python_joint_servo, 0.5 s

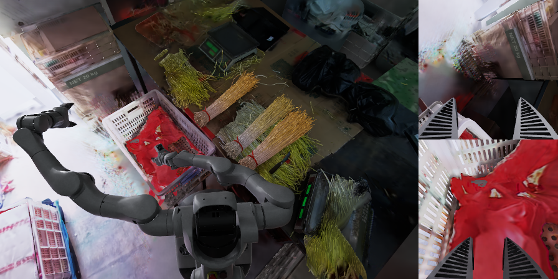R joints 6 25 -106 -33 105 -18 -24, 494 350 -184, 41 47 -78, 55 -81 -19, 51. L joints -32 79 67 -39 -166 40 56, 614 725 191, 65 9 -75, 76 -6 65, 101. Camera -95 23 1179, 46 -2 -89, -6 -100 -1
right.servo_j([0.107, 0.442, -1.842, -0.568, 1.834, -0.318, -0.422])
right.gripper.move(0.051)
left.servo_j([-0.566, 1.371, 1.165, -0.683, -2.896, 0.702, 0.971])
left.gripper.move(0.101)

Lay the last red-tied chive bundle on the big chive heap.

right.servo_j([0.117, 0.420, -1.822, -0.607, 1.830, -0.323, -0.441])
right.gripper.move(0.055)
left.gripper.move(0.102)
